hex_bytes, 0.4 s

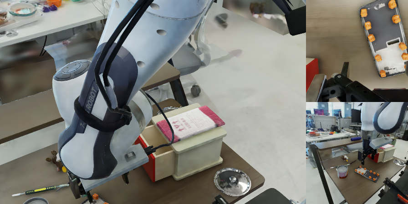R -104 657 518, 10 99 3, -86 10 -50, 89. Camera 732, 0 60 80, 100 0 0

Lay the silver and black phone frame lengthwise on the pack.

84987E81C7917EA661001
